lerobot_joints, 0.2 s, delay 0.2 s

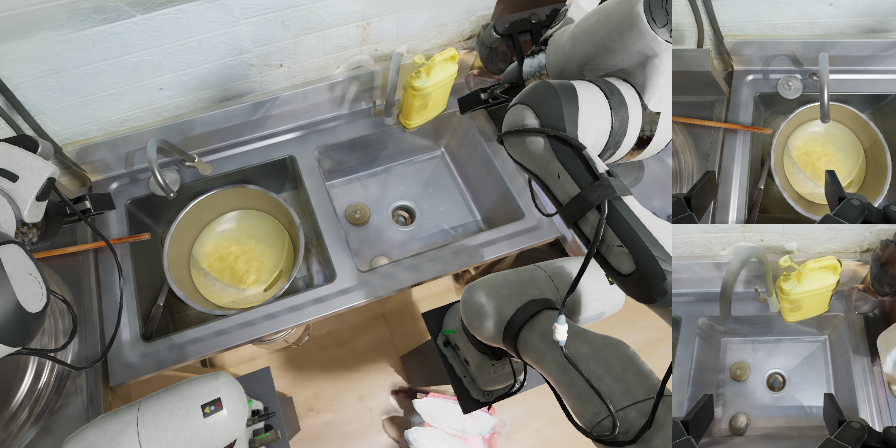R joints -7 -64 -5 -159 0 123 -9, 348 -364 632, 48 -1 -88, -2 -100 0, 89. L joints 4 -64 6 -159 3 124 6, 351 360 634, 49 0 -87, 1 -100 0, 89. Camera -31 50 1196, 38 -13 -92, -32 -95 0
{"right_j1.pos": -6.5, "right_j2.pos": -63.5, "right_j3.pos": -5.1, "right_j4.pos": -159.2, "right_j5.pos": -0.1, "right_j6.pos": 123.4, "right_j7.pos": -8.7, "right_grip.pos": 100, "left_j1.pos": 3.8, "left_j2.pos": -63.7, "left_j3.pos": 6.1, "left_j4.pos": -159.3, "left_j5.pos": 2.6, "left_j6.pos": 124.2, "left_j7.pos": 6.5, "left_grip.pos": 100}

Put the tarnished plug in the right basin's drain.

{"right_j1.pos": -6.0, "right_j2.pos": -58.6, "right_j3.pos": -0.2, "right_j4.pos": -162.9, "right_j5.pos": 1.7, "right_j6.pos": 127.5, "right_j7.pos": -1.7, "right_grip.pos": 53, "left_j1.pos": 3.8, "left_j2.pos": -63.7, "left_j3.pos": 6.1, "left_j4.pos": -159.3, "left_j5.pos": 2.6, "left_j6.pos": 124.2, "left_j7.pos": 6.5, "left_grip.pos": 100}
